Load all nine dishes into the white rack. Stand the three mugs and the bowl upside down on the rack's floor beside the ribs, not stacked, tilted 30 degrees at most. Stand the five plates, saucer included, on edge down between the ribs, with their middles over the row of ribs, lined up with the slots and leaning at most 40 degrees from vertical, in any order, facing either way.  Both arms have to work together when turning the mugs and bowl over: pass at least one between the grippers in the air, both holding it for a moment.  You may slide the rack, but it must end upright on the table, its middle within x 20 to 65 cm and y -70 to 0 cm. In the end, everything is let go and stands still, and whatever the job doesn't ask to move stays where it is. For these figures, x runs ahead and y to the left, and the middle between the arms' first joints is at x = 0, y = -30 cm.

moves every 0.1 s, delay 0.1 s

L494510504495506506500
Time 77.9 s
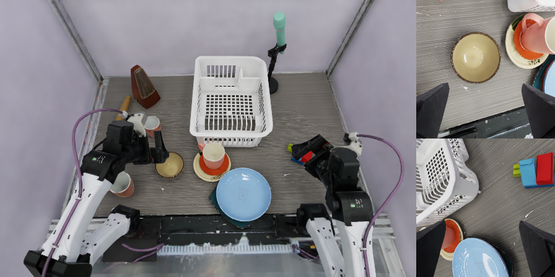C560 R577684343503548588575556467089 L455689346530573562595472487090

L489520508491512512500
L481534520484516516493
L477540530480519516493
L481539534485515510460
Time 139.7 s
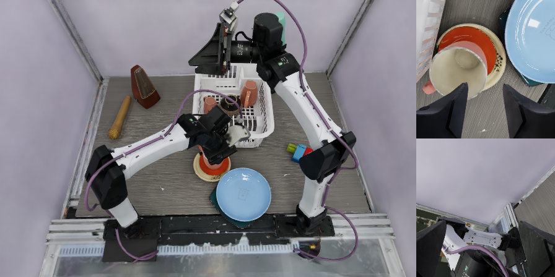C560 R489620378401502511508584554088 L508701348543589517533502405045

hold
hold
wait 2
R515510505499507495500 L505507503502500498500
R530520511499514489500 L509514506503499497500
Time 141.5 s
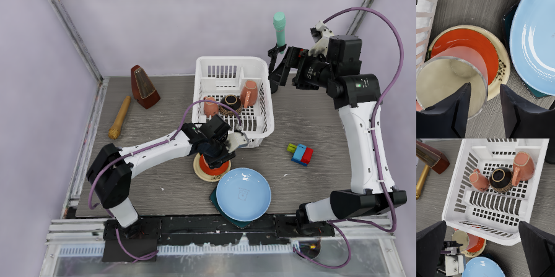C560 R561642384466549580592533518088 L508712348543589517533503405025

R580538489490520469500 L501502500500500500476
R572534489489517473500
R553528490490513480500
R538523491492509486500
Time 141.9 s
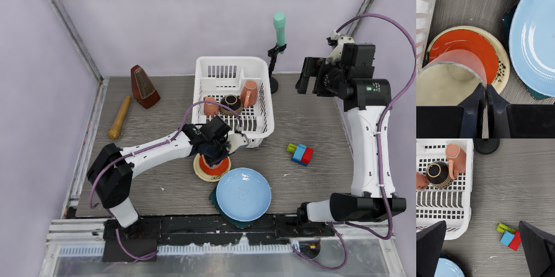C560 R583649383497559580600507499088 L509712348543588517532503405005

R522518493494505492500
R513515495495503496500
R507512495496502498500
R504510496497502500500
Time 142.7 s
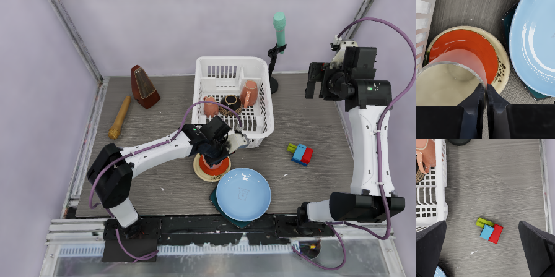C560 R588653382504563577600500495088 L509712348543588517532503405005

R500501498
hold
hold
hold
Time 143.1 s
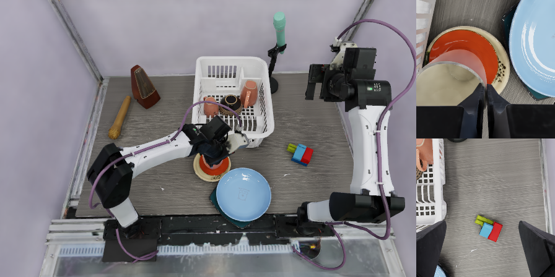C560 R589654381505564577600500494088 L509712348543588517532503405005

hold
hold
hold
R481494503503496509500 L495491491498499502497
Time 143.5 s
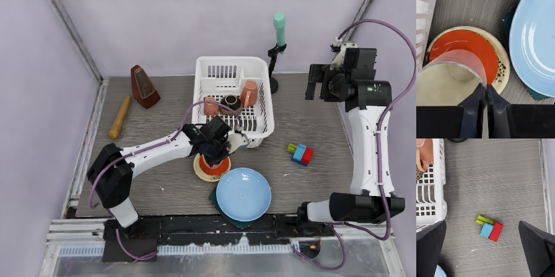C560 R588654381505564577600500494088 L509712348543588517532503405005

R461488505506491517500 L491482481497498504497
R437478506508485526500 L492465478496488499497
R419468507510480532500 L493448477496478493497
R407460507511476535500 L487424487499466479497
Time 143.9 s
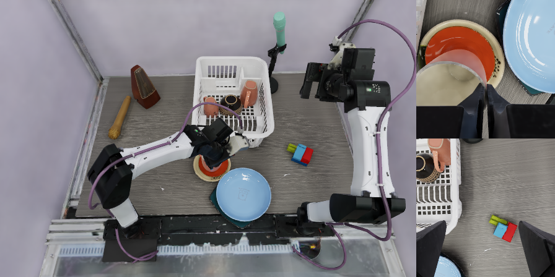C560 R580653381493563578599513498088 L508712344539591516536501407005

R404453507511474537500 L481403498505458467497
R403448506509472538500 L475394508509455457497
R403446505507471538500 L468401513510454453497
R403448504503469537500 L466415517508456451497
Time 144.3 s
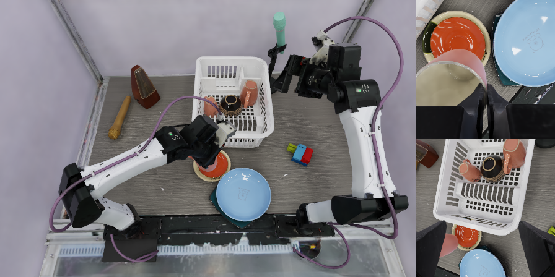C560 R554644382458550576588544520088 L502690341552579533564490424005

R404450501501467536500 L469422519508458450497
R405449497500465534500 L472421519509462446497
R407448492500464533500 L472415519511464442497
R409448488501463531500 L470409519513466438497
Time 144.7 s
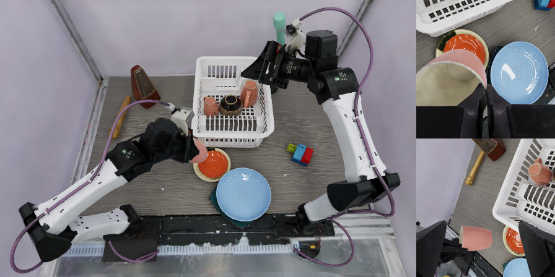C560 R524634383423532555557572540088 L488673343559552562581460457005

R411450486501462529500 L468404517514468436497
R421456486502465525500 L465401515516472433497
R430462486503469521500 L463399511517475431497
R448472486504476516500 L459397508518479428497
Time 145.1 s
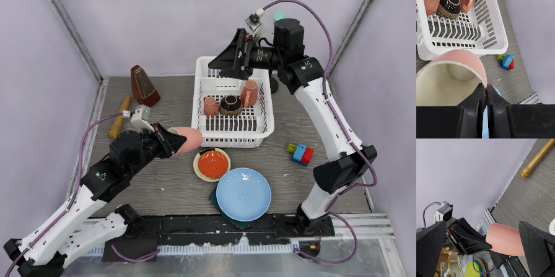C560 R501626382406514530528583548088 L480660347554523581567430475005

R461477488505481512500 L456393503520483426497
R478480489506487508500 L456391501522488424497
R488482492506491506500 L455393499523493423497
R494486493505494504500 L466408502520498432497
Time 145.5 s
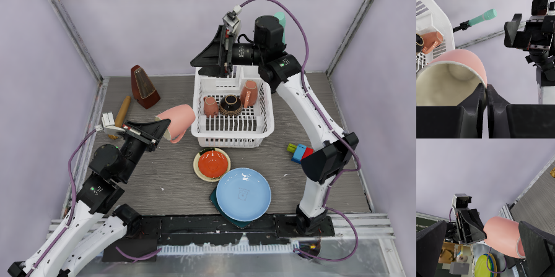C560 R490623380401505516513585551088 L469644352537490592524405480005

R495489493505495503500 L475419505518502441497
R495491494505496503500 L485436506516504456497
R495491495505496502500 L491452506513504467497
R495492495504496502500 L489458496513503477497
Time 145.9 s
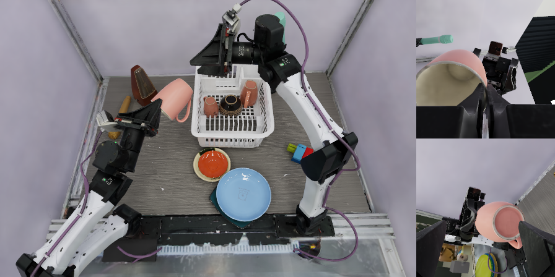C560 R490621379401504515511585552088 L466634361525475593484404478005

R496495497503497501500 L488457486514502482497
R498501499 L485454479516501485497
R499504501 L485452477517501486497
R500503502 L486454478517501487497
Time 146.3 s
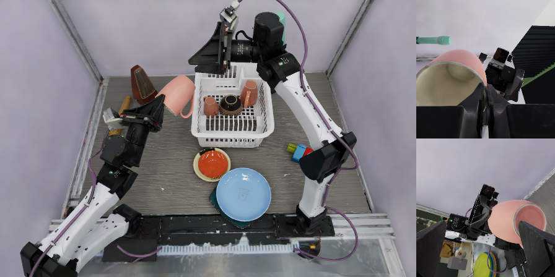C560 R489619378401501511507583555088 L467636365524476594477405481005

R500503501 L486456478516501488497
R500502501 L487459480515501489497
R500502501 L490467484513500492497
R500502501 L495477490509501495497
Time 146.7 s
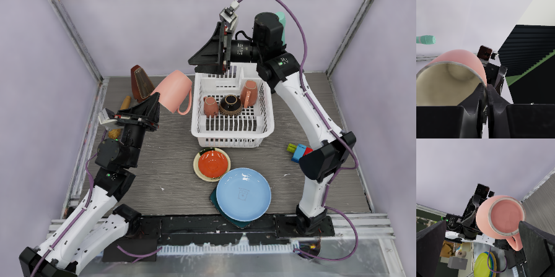C560 R489619378401501511507583555088 L464628360521465591469409472005

R500502501 L499487495506501498497
R500502501 L501494498
R500502501 L502497500
R500502501 L502500500
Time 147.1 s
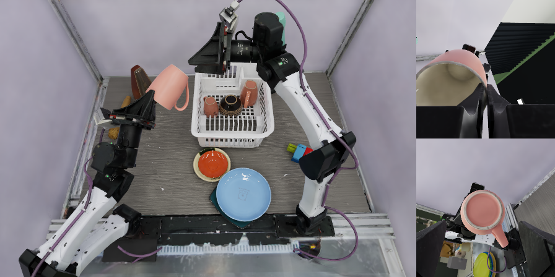C560 R489619378401501511507583555088 L463624359520459589466412467005

L502501501
hold
L501502501
hold
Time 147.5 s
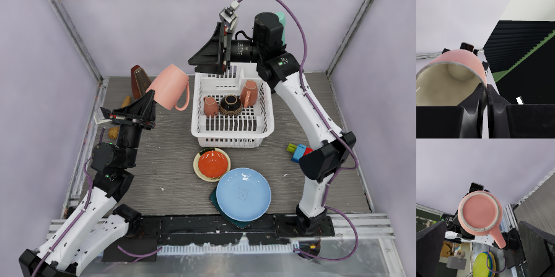C560 R489619378401501511507583555088 L463623358521459589466412467005

hold
R489502497499502502500
R477503493498503504500
R468505489498503504500
R466499485499502504500
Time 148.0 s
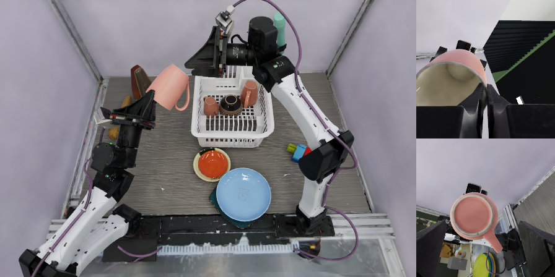C560 R483625377401503511508585552088 L463624359521459589466412467005

R473492485502502504500
R477494486501501503500
R487496494
R494496500
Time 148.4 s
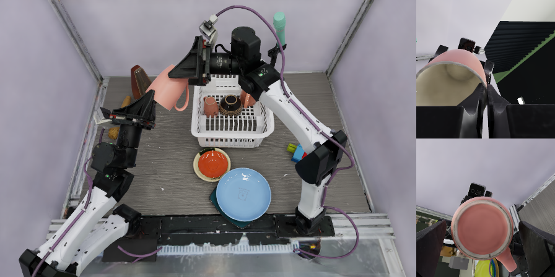C560 R475624371400501510506584554088 L463624359521459589467412467005

R499496504499502502500
R500497504
R500496503
R500496503
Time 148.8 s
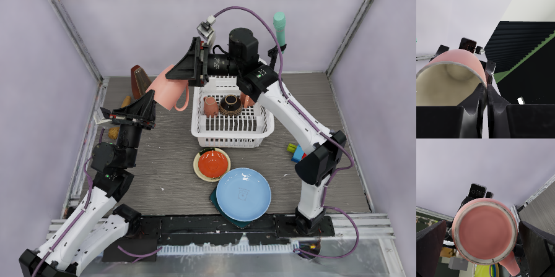C560 R474624371401501510506584554088 L463624359521459589467412467005

R500497503
R500499503499501501493
R500500502500501501493
R500501501500500500494
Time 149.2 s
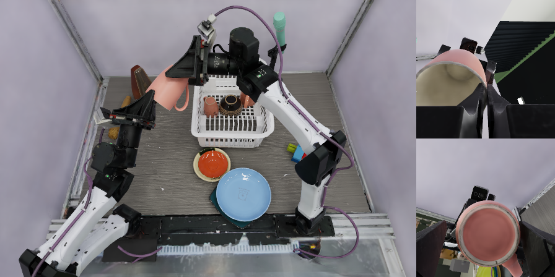C560 R474623372401500511506584553083 L463624359521459589467412467005

hold
hold
hold
R500499499500500500490
R500499499500500500490
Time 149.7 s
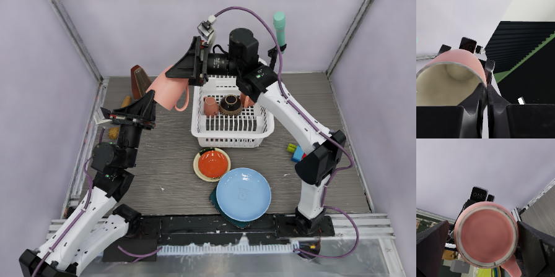C560 R474624372401500512506585553080 L463624359521459589467412467005

R500499499501500500493
R501498498
R501498498
R501498498
R501498499500500500460
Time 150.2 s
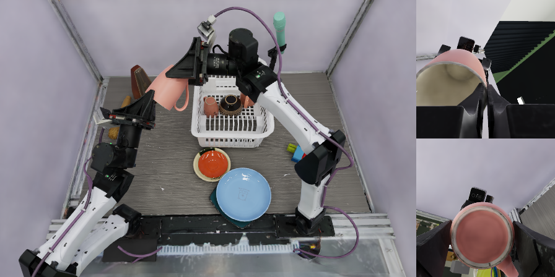C560 R473624372401500512506585553073 L463624359521459589467412467005

R501498499500500500460
R501498499501500500460
R501498499500500500460
R501498499500500500460
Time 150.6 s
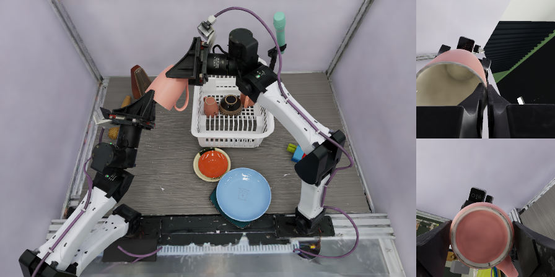C560 R473624372401500512506585553072 L463624359521459589467412467005

R501498499
R501498499
R501498499
R501498499
R501498499
R501498499
R501498499
R501498499
R501498499
R500498498
R500497498
R501497499
R501497499
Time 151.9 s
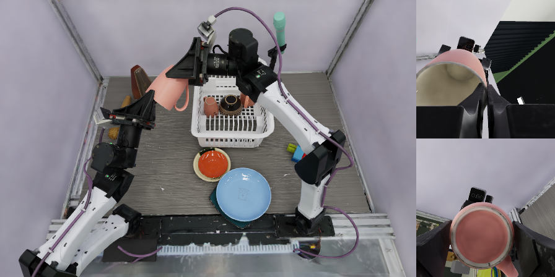C560 R474624372401500512507585552072 L463624359521459589466412467005

R501498499
R500498499
R501498499 L499499500500499500529
R501498499 L499499500500499500529
R501498499 L499500500500499500525
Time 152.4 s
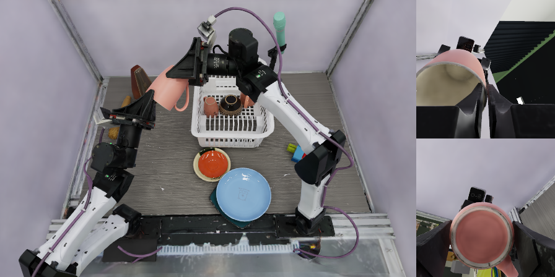C560 R474625372401502512508586551072 L463622358520457588465413466031

R500495499503500502490 L500505503
R500494500503500502490 L501508505497499501500
R500494500503500502490 L501508505497499501500
R500494500503500502490 L501508504497499501500
R500494500503500502490 L501508504497499501500
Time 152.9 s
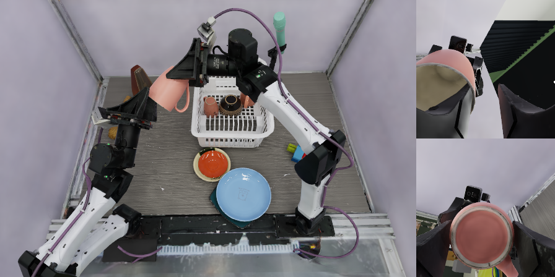C560 R474625372401502512508586551072 L462621357520457588465413465033

R500495500502500502490 L501508504
R500496500 L498518497496503503500
R500497500 L495528489494505504500
L486545485492501512500
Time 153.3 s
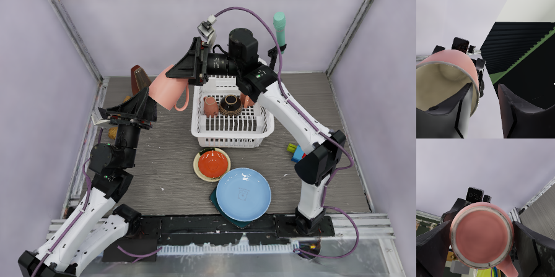C560 R474624372401500512506585553072 L462623358520459589466412466033

L480559485489496520500
R506511514505504495490 L479563489487489534500
R511522528511508491490 L482566494484485547500
R520535547517513485490 L489571501479485557500
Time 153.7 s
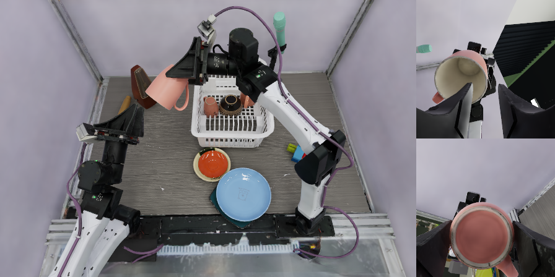C560 R474624373401500512507583555072 L453631350517463591483408466033

R527544564520517481490 L489566499478487562500
R531551577523519478490 L488555493479492564500
R531560583523518475490 L486551489479496565500
R531567582522517472490 L486552488477501564500
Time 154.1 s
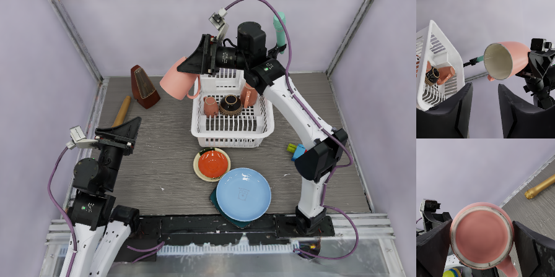C560 R483631391405509530529564571072 L448647350515493599545412487033

R532570580522515470490 L486556489474505563500
R535567576523513469490 L485558489472510561500
R536563574524511468490 L484556486471513560500
R536561572524510469490 L483549484472517555500
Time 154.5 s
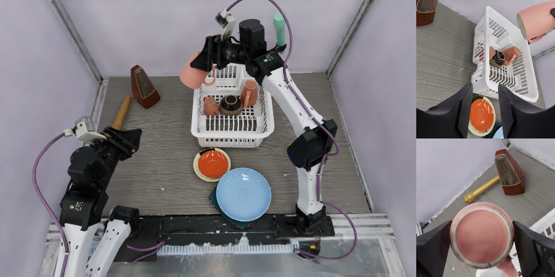C560 R492648414415523548553537577072 L444659348513525596586449501033

R535561570523509470490 L485543483472520550500
R529565565518508474490 L486535486475520541500
R523566562515507479490 L488529488478519533500
R514566547510505485490 L492520490484515523500
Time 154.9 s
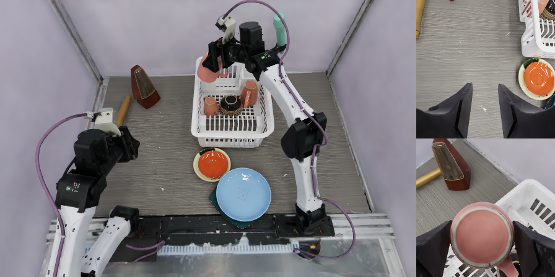C560 R501666432427533559565508576072 L440669345512554583599489493033

R506563535507503491490 L495512492489511515500
R503556519502501494490 L498505494494507508500
R502551509499500496490 L499501495497504504500
R502537507499500497490 L500499497498502502500
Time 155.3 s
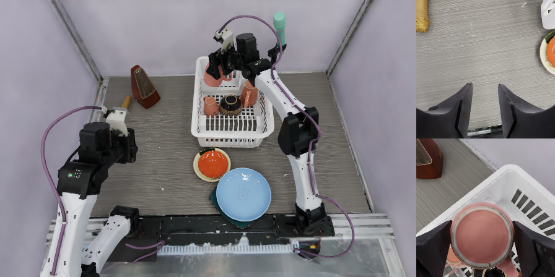C560 R503680438430537562567502574072 L438672344511563577599501486033

R502526506 L501498497
R502515506 L501498498
R501511506 L500498499
R502513505
